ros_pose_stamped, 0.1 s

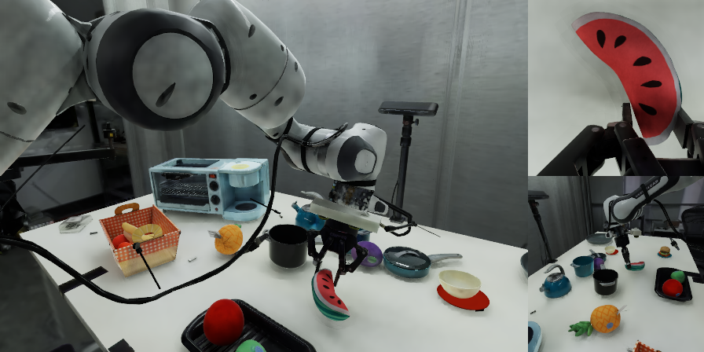R 622 -105 59, -34 11 -93, -26 95 20, 41. Camera 116 -404 468, 70 66 -27, 67 -74 -5
pose: {position: {x: 0.6224, y: -0.1048, z: 0.0588}, orientation: {x: 0.145, y: -0.973, z: -0.079, w: 0.162}}
gripper: {position: 0.0413}

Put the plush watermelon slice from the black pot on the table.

pose: {position: {x: 0.6303, y: -0.1016, z: 0.0390}, orientation: {x: 0.154, y: -0.973, z: -0.072, w: 0.155}}
gripper: {position: 0.0032}
